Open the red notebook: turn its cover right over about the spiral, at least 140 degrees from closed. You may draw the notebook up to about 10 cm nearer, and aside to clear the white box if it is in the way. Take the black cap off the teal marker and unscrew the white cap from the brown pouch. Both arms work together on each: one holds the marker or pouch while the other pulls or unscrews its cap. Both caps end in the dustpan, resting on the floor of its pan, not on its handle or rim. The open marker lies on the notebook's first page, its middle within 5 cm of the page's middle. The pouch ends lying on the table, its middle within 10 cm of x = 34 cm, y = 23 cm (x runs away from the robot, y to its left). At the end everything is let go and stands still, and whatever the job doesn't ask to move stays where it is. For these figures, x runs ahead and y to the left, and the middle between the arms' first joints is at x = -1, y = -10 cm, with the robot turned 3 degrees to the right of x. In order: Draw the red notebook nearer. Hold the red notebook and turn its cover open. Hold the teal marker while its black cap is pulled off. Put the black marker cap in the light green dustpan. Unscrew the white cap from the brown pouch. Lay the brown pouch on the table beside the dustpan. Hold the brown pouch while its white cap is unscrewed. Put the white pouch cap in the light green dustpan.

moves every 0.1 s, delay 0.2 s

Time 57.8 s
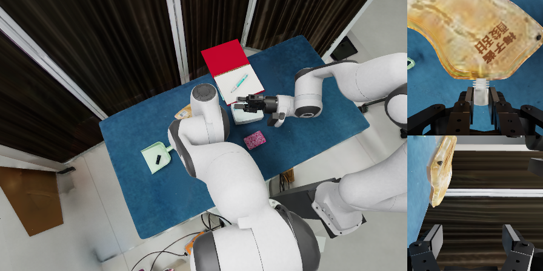C573 R533742358400500507500400499061e634636313 L502748326502600493600499504015e523621232

L492493514498529502490
L491493514498529502490
L491493514498529502490
L491493514498528502490
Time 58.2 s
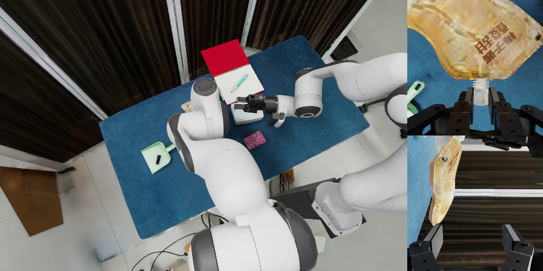C573 R533742358400500507500400499061e634636313 L501746329499600493597499476015e522621233

L491493514498528502490
L491492514498528502490
L491492514498528502490
L492493514498526503490
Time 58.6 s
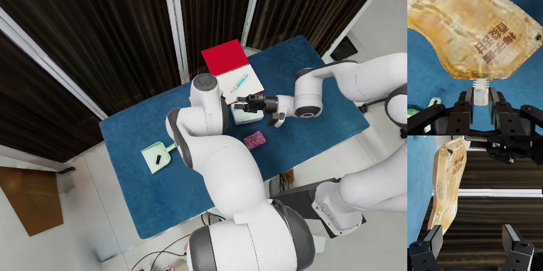C573 R533742358400500507500400499061e634636313 L500744332498600494587499450015e521621234

L492494513499524503490
L493495511499519503490
L494496509498514502490
L495498507498509502490
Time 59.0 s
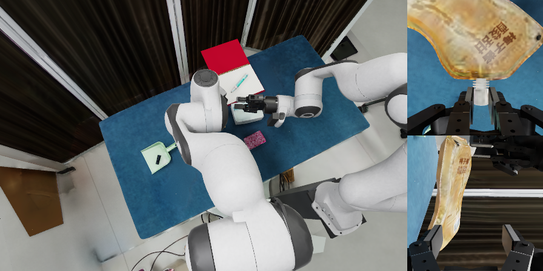C573 R533742358400500507500400499061e634636313 L498742335496600495571500430015e520622235

L495499505498505502490
L496499504498503502490
L496499503498502503490
L495499503498501503490
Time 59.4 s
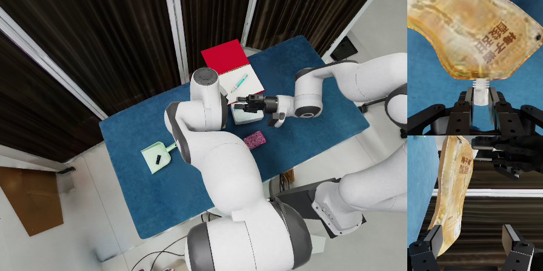C573 R533742358400500507500400499061e634636313 L498741336496600496565500424015e520622235

L497499503
L498500503
hold
hold
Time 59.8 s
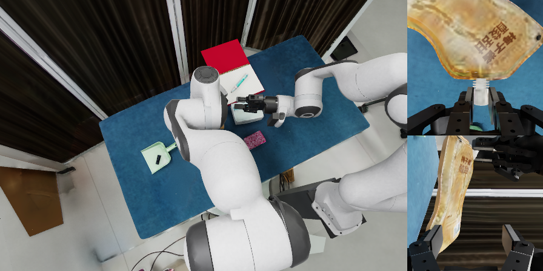C573 R533742358400500507500400499061e634636313 L497741336494600494563500422015e520622236

hold
hold
hold
hold
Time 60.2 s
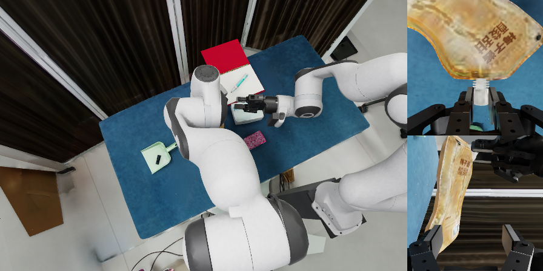C573 R533742358400500507500400499061e634636313 L497741337493600494564500423015e519622237

hold
R497505501499500500506
R495510501499500500506
R490520502
R485529503
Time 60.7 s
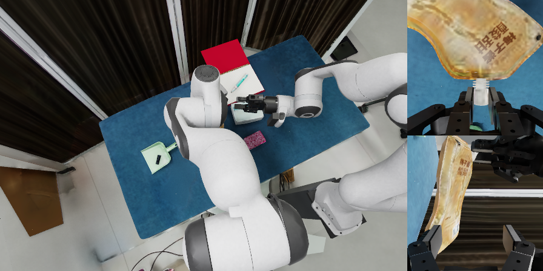C573 R533742358400500506500400499064e634636314 L497741337493600494564500423015e519622237

R479533506
R474534509
R469528512
R465522513
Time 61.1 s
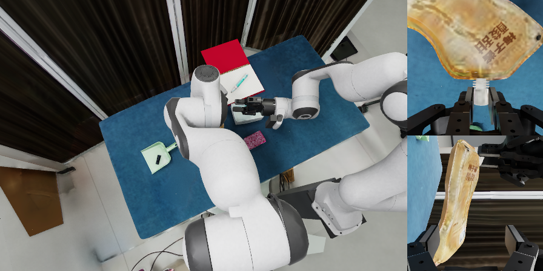C573 R531746356400500505500400501066e632638316 L497741337493600494564500423015e519622237

R463516513
R461512512
R464508511
R466504511
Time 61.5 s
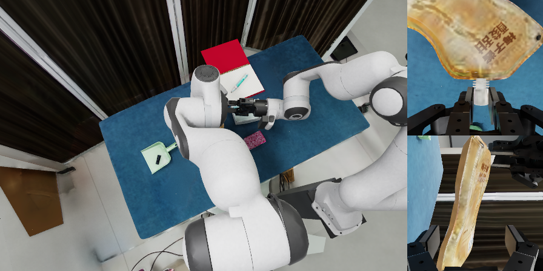C573 R524749357400499505501400501066e629643321 L497741337493600494564500423015e519622237

R474499510
R480493510
R486488509
R490483509
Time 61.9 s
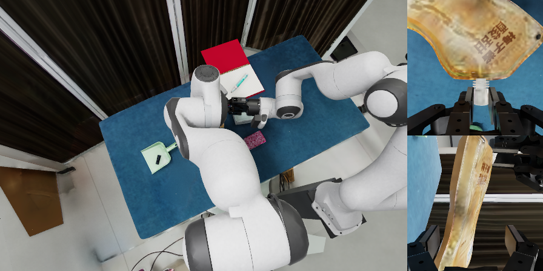C573 R517748358400499504501400500066e626644322 L497741337493600494564500423015e519622237

R492481508
R493480507 L501502498
R493483505 L501503498
R494486504 L501504498
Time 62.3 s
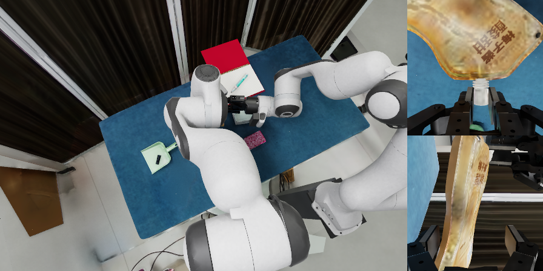C573 R515746359400500505500400499066e626643320 L497740337493600495564501423015e520622236

R494488503499502500460 L502505497
R494489503499502501460 L502505497
R494489503499502501460 L502505498
R494490502499501501460 L502505498
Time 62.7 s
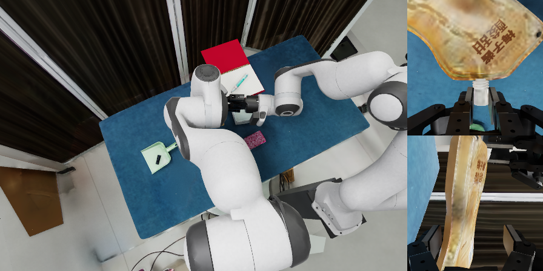C573 R515744359400501505499400499058e626641319 L496740337492600495564501423015e520622236

R495492501499500501460 L503504499
R497495501500500500466 L503503501
R499498502500500500476 L503502502
R500500502500500500485 L502501502
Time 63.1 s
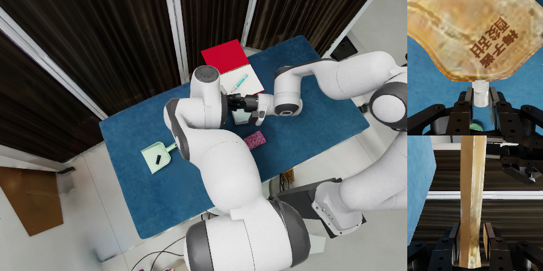C573 R513742360400500506500400500019e626641318 L496740336493600494564500423015e520622236

R500500502500500501490 L502501502
R500500502500500501490 L502501502
R500500502500500501490 L502501502
L502501502
